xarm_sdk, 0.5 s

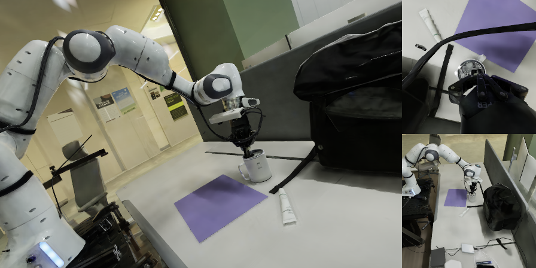R 663 -80 108, -19 -4 -98, -26 97 1, 0. Camera 172 -705 396, 47 86 -18, 77 -50 -39
arm.set_servo_cartesian([663.3, -80.4, 107.7, 179.2, -11.3, -164.9])
arm.set_gripper_position(4)

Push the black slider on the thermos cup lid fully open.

arm.set_servo_cartesian([664.7, -84.0, 103.8, 179.6, -10.4, -166.6])
arm.set_gripper_position(0)
